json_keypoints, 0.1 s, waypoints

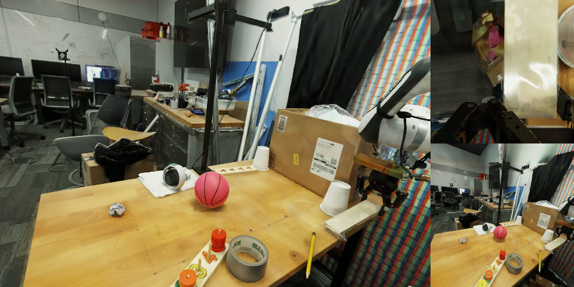R 353 -369 56, -1 10 -99, 99 -12 -2, 53. Camera 131 433 418, 80 -53 -30, -52 -85 10
{"arm": {"points": [353.4, -380.9, 175.1, 316.6, -364.5, 56.3, 388.8, -373.2, 55.0]}}

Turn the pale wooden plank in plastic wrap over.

{"arm": {"points": [360.2, -325.5, 244.0, 343.5, -332.4, 124.3, 375.6, -334.6, 124.3]}}
